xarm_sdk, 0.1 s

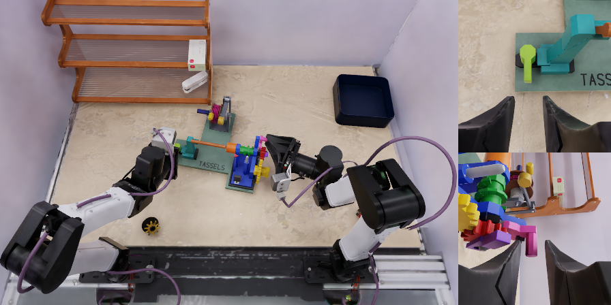R 334 -113 143, 43 90 -5, 18 -3 98, 26. L 312 180 73, 84 -18 -50, -21 -98 1, 32. Camera -154 12 966, 48 -1 -88, 0 -100 1
right.set_servo_cartesian([333.7, -113.0, 142.6, 93.0, -9.7, 154.3])
right.set_gripper_position(247)
left.set_servo_cartesian([312.3, 179.8, 73.0, 179.2, -59.7, -11.5])
left.set_gripper_position(300)

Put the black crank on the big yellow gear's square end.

right.set_servo_cartesian([332.0, -115.1, 141.8, 93.4, -10.8, 154.2])
right.set_gripper_position(249)
left.set_servo_cartesian([312.3, 179.9, 72.8, 179.3, -59.6, -11.5])
left.set_gripper_position(302)
